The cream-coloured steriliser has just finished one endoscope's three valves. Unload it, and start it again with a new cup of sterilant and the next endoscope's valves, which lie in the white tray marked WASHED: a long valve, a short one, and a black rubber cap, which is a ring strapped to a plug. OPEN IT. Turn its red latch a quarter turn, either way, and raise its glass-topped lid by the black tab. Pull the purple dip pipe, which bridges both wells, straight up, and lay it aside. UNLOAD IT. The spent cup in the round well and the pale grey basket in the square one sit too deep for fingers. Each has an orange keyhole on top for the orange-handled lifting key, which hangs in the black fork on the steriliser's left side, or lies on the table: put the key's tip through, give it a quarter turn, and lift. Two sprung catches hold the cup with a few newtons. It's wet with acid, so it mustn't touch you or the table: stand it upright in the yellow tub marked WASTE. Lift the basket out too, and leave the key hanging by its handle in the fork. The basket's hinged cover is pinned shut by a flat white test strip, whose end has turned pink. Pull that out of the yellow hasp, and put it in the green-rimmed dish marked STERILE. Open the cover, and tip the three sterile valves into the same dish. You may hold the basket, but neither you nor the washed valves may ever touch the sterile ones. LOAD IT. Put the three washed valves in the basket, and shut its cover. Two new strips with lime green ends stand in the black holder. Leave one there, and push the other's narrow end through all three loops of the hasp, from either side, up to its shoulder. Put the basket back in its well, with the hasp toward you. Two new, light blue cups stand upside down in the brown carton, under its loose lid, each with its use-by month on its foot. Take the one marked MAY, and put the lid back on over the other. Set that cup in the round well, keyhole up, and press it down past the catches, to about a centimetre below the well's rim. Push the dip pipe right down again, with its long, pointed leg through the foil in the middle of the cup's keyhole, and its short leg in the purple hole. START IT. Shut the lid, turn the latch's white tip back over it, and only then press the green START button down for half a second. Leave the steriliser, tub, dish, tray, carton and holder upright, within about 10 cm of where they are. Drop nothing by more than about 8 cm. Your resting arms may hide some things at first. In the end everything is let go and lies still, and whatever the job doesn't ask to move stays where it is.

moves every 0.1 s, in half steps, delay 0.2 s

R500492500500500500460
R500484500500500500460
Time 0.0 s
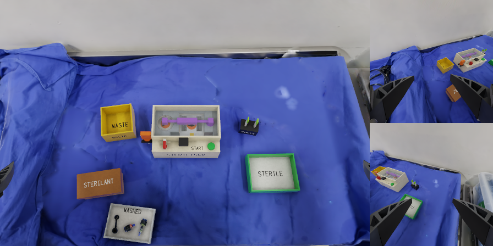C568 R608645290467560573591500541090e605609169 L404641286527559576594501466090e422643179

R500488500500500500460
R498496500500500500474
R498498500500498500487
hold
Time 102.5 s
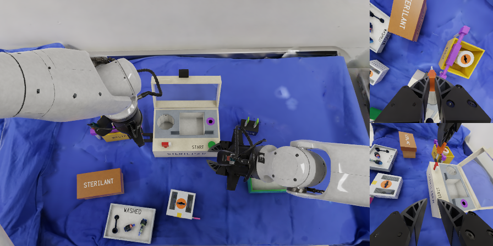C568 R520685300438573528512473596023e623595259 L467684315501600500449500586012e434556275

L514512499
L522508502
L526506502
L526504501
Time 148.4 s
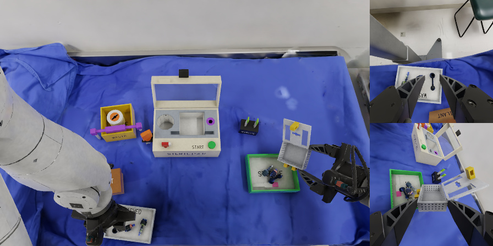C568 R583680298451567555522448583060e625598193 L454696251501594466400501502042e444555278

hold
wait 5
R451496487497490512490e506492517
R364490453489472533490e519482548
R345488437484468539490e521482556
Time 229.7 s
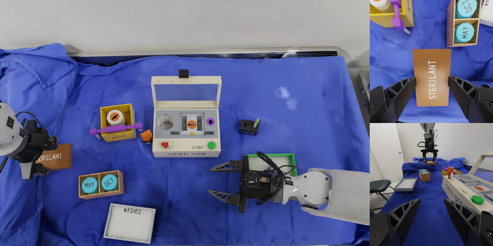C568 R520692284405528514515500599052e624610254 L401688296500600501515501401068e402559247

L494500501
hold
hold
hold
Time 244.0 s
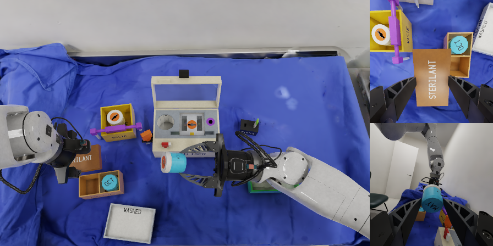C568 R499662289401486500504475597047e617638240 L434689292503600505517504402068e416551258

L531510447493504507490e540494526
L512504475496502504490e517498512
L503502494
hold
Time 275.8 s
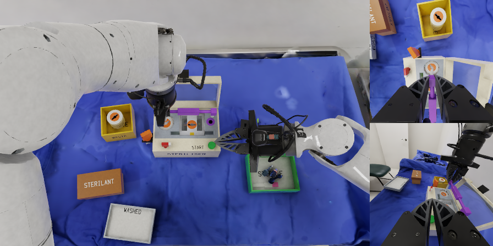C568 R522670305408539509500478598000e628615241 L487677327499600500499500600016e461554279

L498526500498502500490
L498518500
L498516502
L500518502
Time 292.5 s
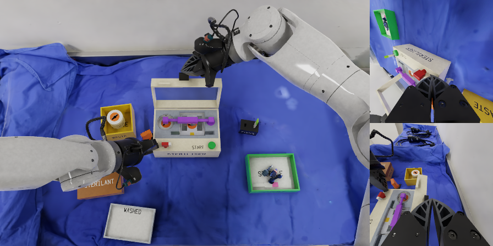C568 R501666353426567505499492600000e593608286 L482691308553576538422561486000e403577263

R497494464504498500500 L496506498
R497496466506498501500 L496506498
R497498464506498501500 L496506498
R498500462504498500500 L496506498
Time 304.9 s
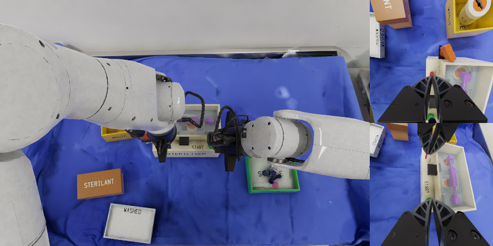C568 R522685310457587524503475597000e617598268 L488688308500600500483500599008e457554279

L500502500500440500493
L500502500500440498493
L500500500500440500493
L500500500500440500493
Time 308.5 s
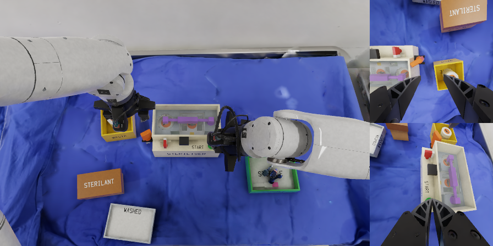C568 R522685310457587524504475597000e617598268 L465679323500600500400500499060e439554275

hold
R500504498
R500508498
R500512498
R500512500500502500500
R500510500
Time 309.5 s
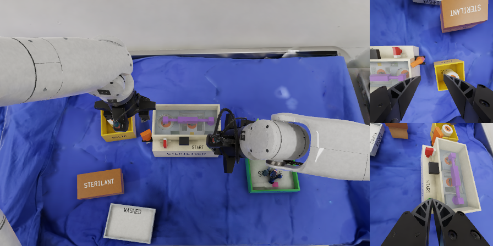C568 R522688309457587525504475597000e616599268 L465679323501600500400501499060e439554276

R500508500
R500508500
R502508502
R500508502
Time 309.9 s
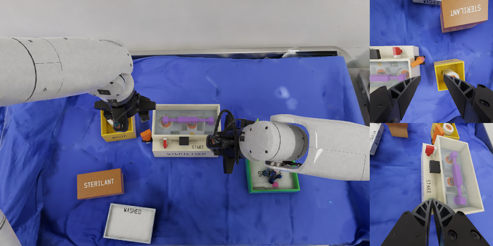C568 R522690309457587525504475597000e616600269 L465679323501600500400501499060e439554276

R502510500
R502510500
R502508498
R502504498
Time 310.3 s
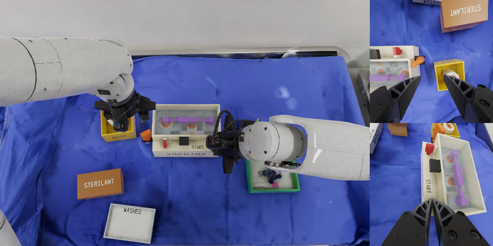C568 R522691310457587525504474597000e616600269 L465679323501600500400501499060e439554276

R502504498
R502504498
R502504498
R502504498
R502504498
R502504498
R502504498
R502504498
R502504498
R502504498
R502504498
R502504498
R502504498
R502504498
R502490498
R502476498
R508448499500500502517
R516430502500500502517
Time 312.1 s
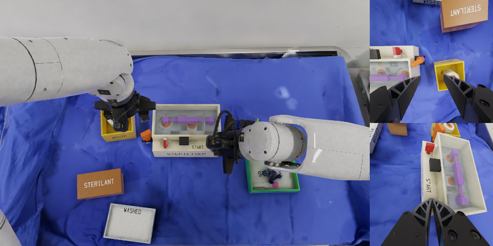C568 R522690310457587525504475597000e617599268 L465679323501600500400501499060e439554276

R526422504502500500540
R532424503502500500531
R526442504502500502531
R518458506504502502516
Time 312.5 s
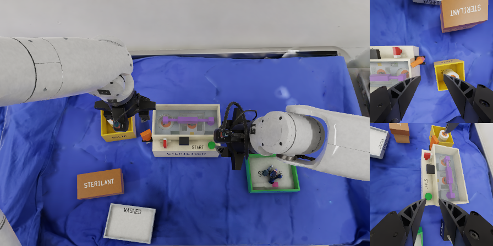C568 R527676309457587523504476597044e621595262 L465679323501600500400501499060e439554276

R508478501502500500507
R500490498
R498494500
R498494500
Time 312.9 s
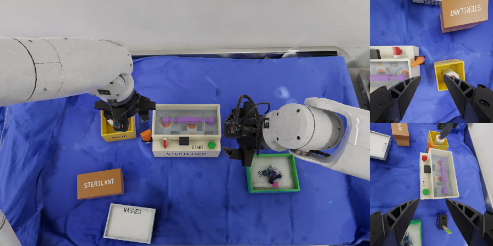C568 R530672310457587524505475597059e623593258 L465679323501600500400501499060e439554276

R498494500
R498496500
hold
hold
hold
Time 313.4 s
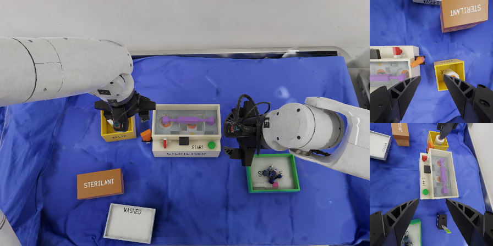C568 R530671310457587525505475597059e623593258 L465679323501600500400501499060e439554276

hold
hold
hold
hold
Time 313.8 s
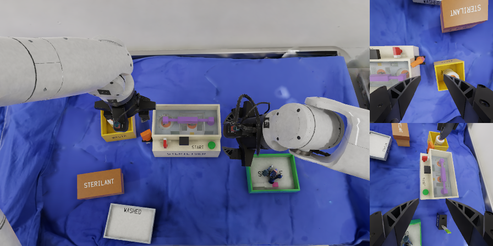C568 R530671310457587525504475597059e623593258 L465679323501600500400501499060e439554276

hold
hold
hold
hold
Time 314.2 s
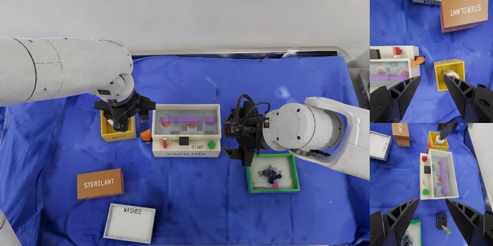C568 R530671310457587525504475597059e623593258 L465679323501600500400501499060e439554276

hold
hold
hold
hold
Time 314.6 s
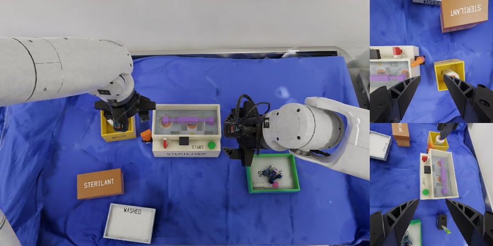C568 R530671310457587525504475597059e623593258 L465679323501600500400501499060e439554276

done
